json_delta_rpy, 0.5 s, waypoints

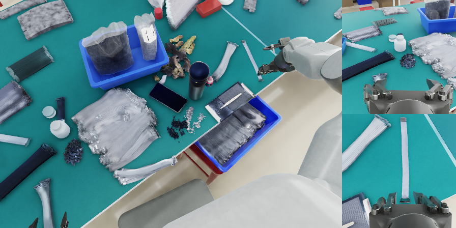R 519 -656 42, 31 -5 -95, -18 -98 0, 40. L 298 336 180, 78 -21 -58, -24 -97 2, 89. Camera 116 1 1051, 36 -17 -92, -42 -91 0

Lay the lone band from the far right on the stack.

{"right": {"position": {"x": 20.0, "y": -8.6, "z": -19.9}, "rotation": {"roll": -0.1, "pitch": 0.2, "yaw": 0.1}, "grip": 0.45}}
